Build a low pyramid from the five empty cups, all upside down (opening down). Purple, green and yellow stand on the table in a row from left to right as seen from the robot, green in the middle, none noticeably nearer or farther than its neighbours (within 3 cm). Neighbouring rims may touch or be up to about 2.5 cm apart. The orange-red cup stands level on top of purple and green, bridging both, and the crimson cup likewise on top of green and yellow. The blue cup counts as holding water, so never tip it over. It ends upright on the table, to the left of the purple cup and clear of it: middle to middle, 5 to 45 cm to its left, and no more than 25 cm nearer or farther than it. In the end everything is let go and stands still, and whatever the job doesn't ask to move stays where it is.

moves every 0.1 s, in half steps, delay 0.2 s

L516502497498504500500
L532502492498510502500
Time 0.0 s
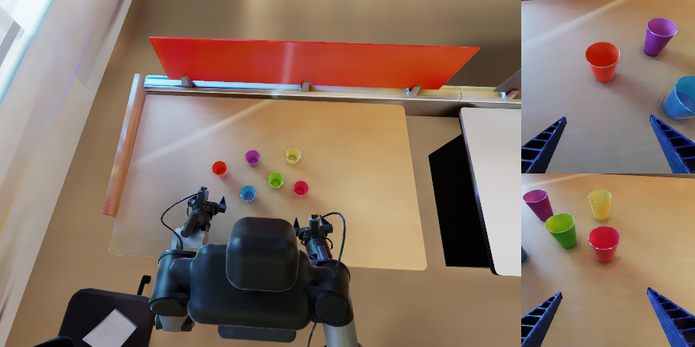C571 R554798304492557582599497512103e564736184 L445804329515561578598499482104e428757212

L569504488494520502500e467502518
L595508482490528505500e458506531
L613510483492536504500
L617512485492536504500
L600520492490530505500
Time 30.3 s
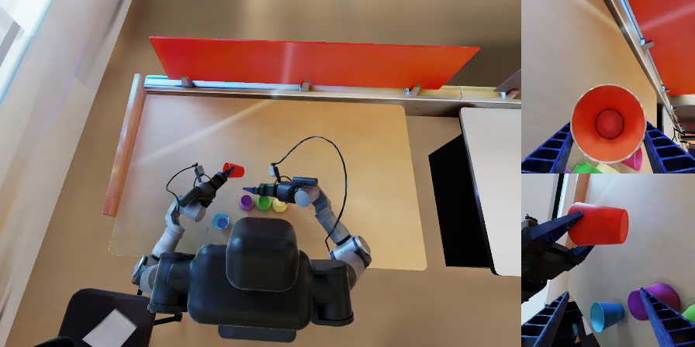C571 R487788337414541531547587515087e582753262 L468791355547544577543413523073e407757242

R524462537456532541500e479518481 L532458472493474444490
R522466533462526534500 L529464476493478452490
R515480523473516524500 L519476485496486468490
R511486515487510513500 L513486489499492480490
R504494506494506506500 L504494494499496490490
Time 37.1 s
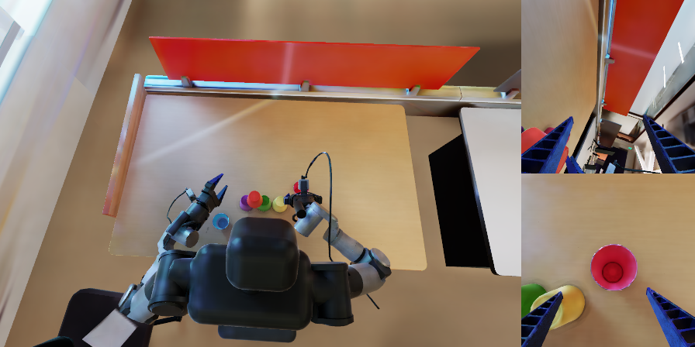C571 R549808332500582558600500500102e596747250 L462778340546524585490406532087e401749221

R504502506
R500496504
hold
hold
hold
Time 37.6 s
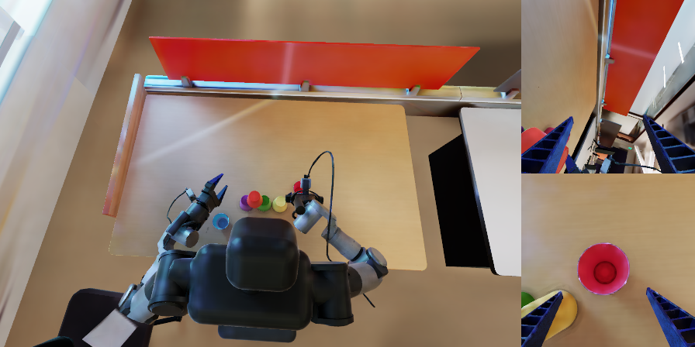C571 R550809333502582557600500497102e594749251 L462778340546524585490406532087e401749221

R499524518
R498550534
R500560538
R504556536
R505536524500500498485
R503518510500500498485
R498506504500500500460
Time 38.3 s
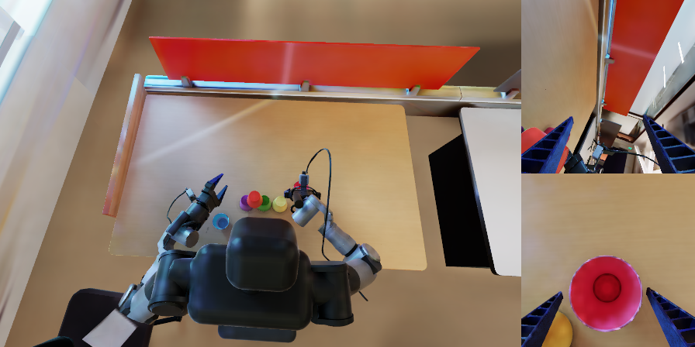C571 R550820341502582557600500497099e590751254 L462778340546524585490406532087e401749221

R498504502500500500468
R498488502500500504460 L512496501500504500500
R496474502500500506460 L524492501500506500500
R484442505496504530460 L556484503500512498500
R470420506493508553460 L578480503500516498500
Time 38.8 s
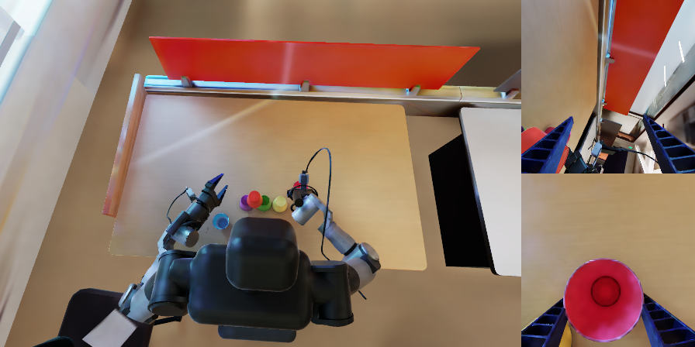C571 R550821342501582557600501496074e590751255 L463777340547525585491406532087e401749222

R469402518494512570490e541472480 L590476503500518498500
R459406514489514585490 L592478502500518498500
R463406518487518589490 L596478500500518498500
R465412518487516587490 L596482500500520500500
R461416518485516587490 L596484498500520500500
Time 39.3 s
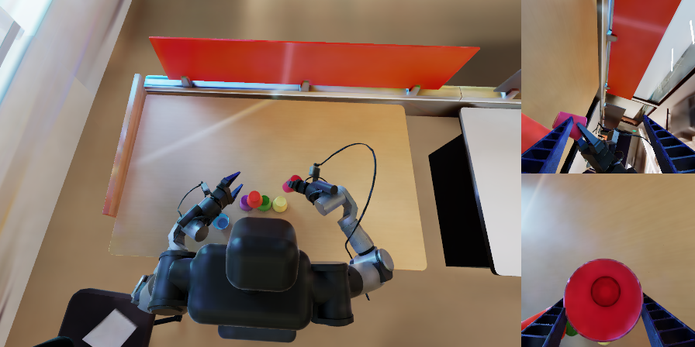C571 R538799343456574551581557486074e597746252 L483773340559525577495406534087e408756229

R459418518485518589490 L594488498500518500500e551528541
R463432514487516577490 L584494497500512498500e552524529
R471446510488512563490 L572496498500510498500
R479462509493508543490 L548500497500506500500
R488480507496504526490 L532498498
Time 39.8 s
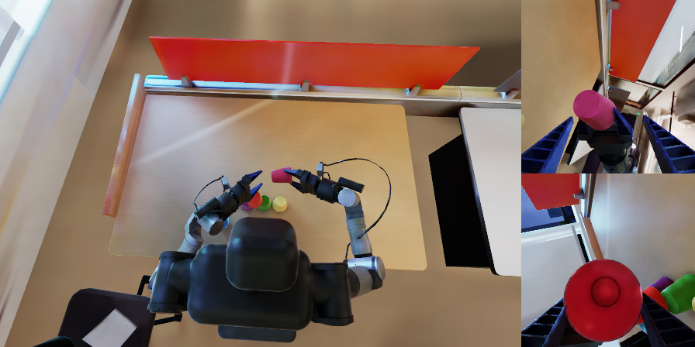C571 R525775347419527552512594470074e591751248 L506770340569525568500406534087e419763238

R496492502497502512490 L516502497
L508502498e496500508
L504502500e492498508
L504500500
L504500498
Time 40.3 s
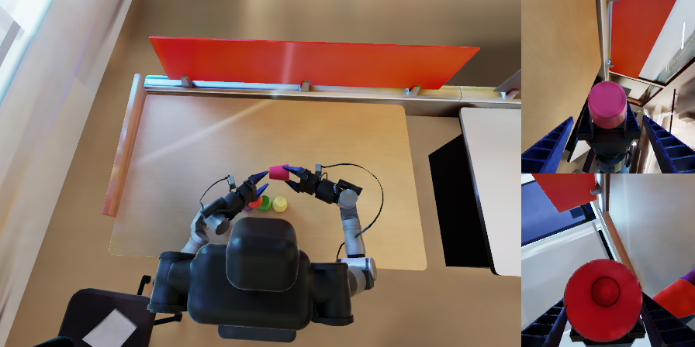C571 R523773348418519553501594467074e587754248 L510770340570525567500406534087e422764240

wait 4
L515506515
L530510530
L536510534
L534510532e515502543
L521506521500502500489e500498534
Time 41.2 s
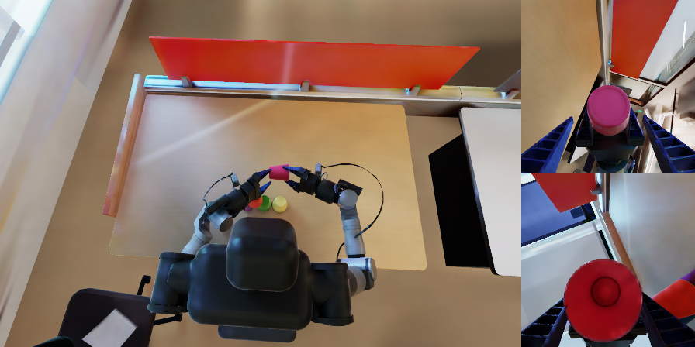C571 R523772348418519554500594467074e587754248 L514772344570525567500406534087e425764245

L511502509500502500489
L502502504500500500462
L502500502500500500468
R500500498500500500509 L500500502500500500481e487496511
L500500502500500500486e483496513
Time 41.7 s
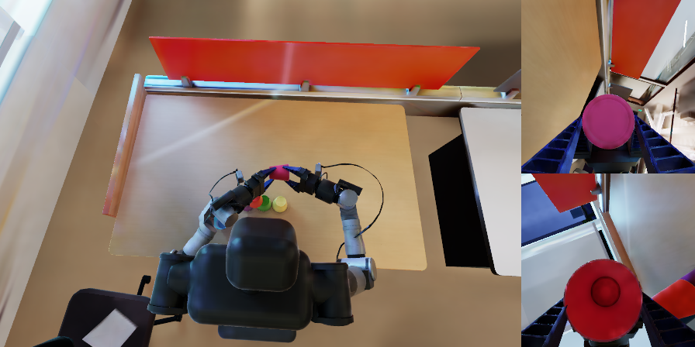C571 R523772348418519554500594467074e587754248 L518773347570525567501406534062e426765250

R510500495500500500520 L494500500500500500460
R520498493500500500520 L486500501502500500460
R545496487500500500522 L475504491511510511460
R565496480500500500511 L469506482519518523490
R569498482500502498506 L480508469532532536490
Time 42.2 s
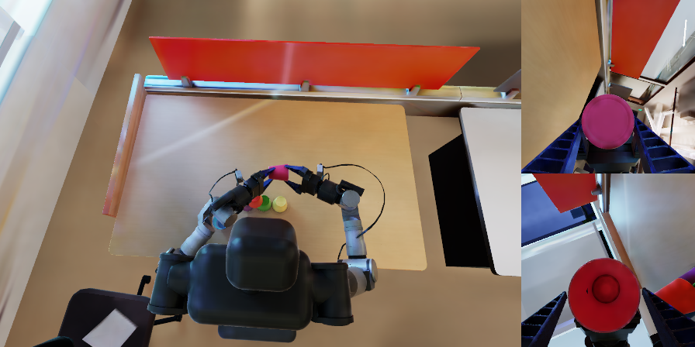C571 R527771346417519553500595468097e589753246 L515774346571525565505405531059e419761254

R559498482 L493510458541542546490e406434574
R537498488 L501514458545546551490
R522500495 L507516457545548551490
R510500497 L512520459543548552490
R506502500 L512526461543546552490e488450565
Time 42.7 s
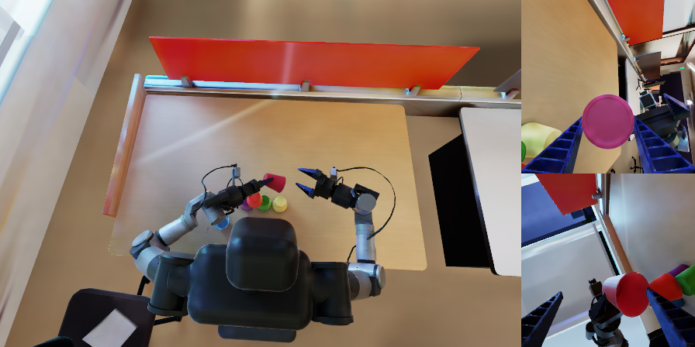C571 R539771343418519554501595468102e592751244 L512777338579534551543410493059e402750267

L512526463545546551490e501460558
L510530465543546552490
L508532471545546551490
L509534475545544551490
L509538479541540546490
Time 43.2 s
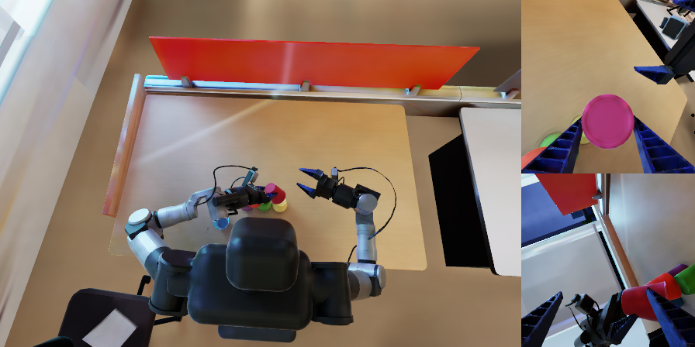C571 R540771343418519554501595468102e593751244 L515785329576555535563452439059e401738283

L509536481536538540490
L501538490526526531490
L500532498517516521490
L496524502509506511490
L498514502
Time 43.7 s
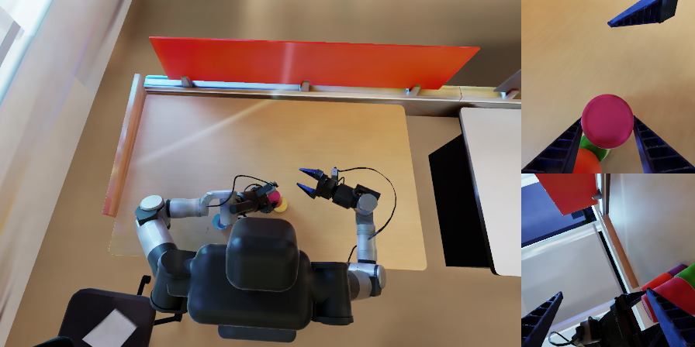C571 R540771343418519554501595467102e593751244 L517794324564570532547497412059e409734293

L496508502
L496504502
L494502504
L496502502
L496502502
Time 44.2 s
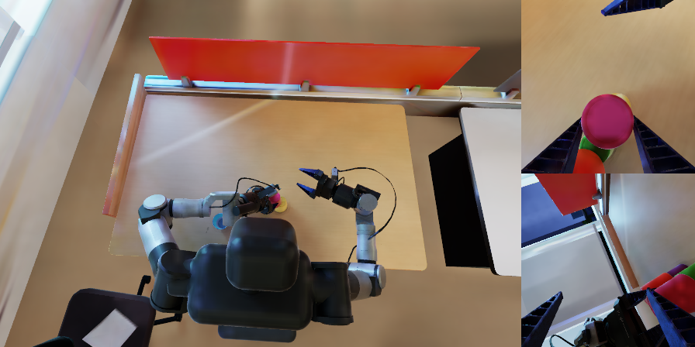C571 R540771343418519554501595467102e593751244 L517796324563571532545501411059e411735294

L496502502
L496500502
L496500502
hold
hold
hold
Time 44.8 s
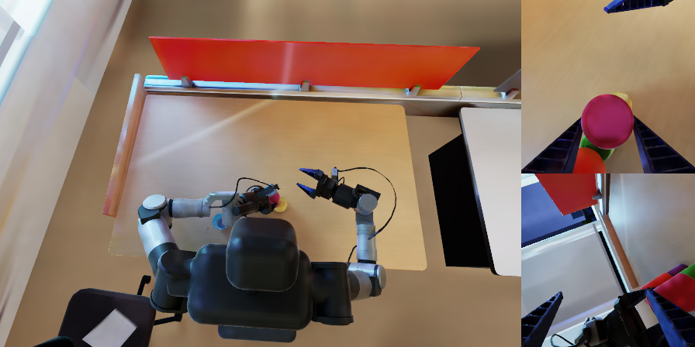C571 R540771343418519554501595467102e593751244 L517797325562571533546500411059e410735294

L500508500
L500518500
L500520500
L500512498
L502506498500500500516
L500506498500500500516
L494488496498500500513
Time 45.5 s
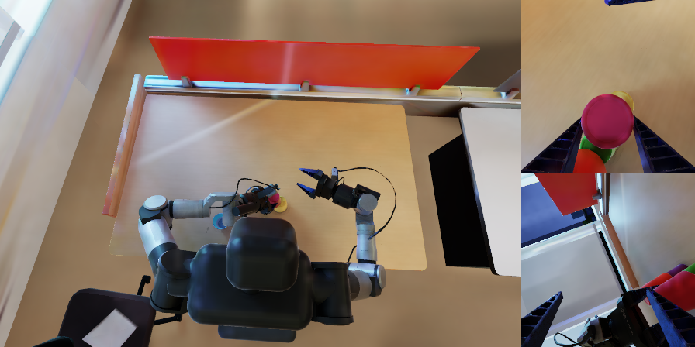C571 R540771343418519554501595467102e593751244 L517799325563571533546501411060e410735293

L486470495
L456440503502490500500
L432422506502478500500
L423444517500464500500
L425470527500454498500
